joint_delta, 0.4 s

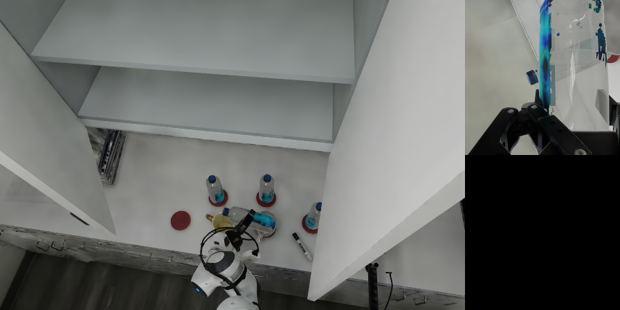R joints 16 -10 -1 -148 -114 135 67, 563 34 209, 83 -44 -34, -14 43 -89, 63. Camera 148 -2 1408, 49 8 -87, 4 -100 -7

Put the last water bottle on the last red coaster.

R526500507543524582607460
